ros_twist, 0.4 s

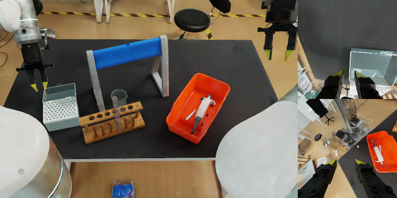R 655 -413 323, -61 1 -79, 53 74 -41, 46. L 755 436 75, -57 -13 -81, 26 -97 -3, 23. Camera 58 23 856, 63 -3 -78, -3 -100 2

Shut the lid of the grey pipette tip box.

right_twist: {linear: {x: 0.000, y: 0.000, z: 0.000}, angular: {x: 0.00, y: 0.00, z: 0.00}}
right_gripper: {position: 0.046}
left_twist: {linear: {x: -0.001, y: -0.002, z: -0.019}, angular: {x: 0.00, y: 0.00, z: 0.00}}
left_gripper: {position: 0.014}
